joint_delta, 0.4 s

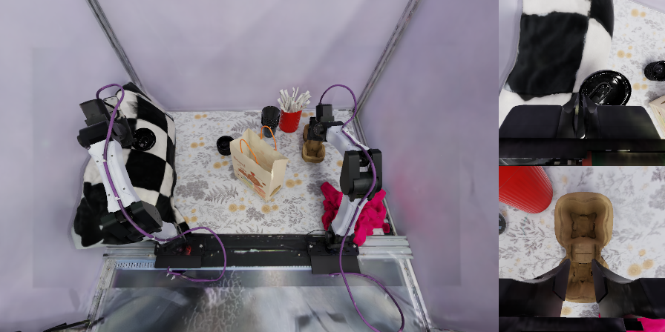R joints 4 109 82 -24 9 11, 479 -285 112, 64 -10 -76, -16 -99 0, 35. L joints 27 82 97 -61 6 6, 316 457 312, 67 23 -71, 32 -95 0, 7. Camera -184 4 957, 51 2 -86, 1 -100 -2

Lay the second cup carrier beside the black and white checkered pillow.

R501508508517517513501 L500500500500500500493
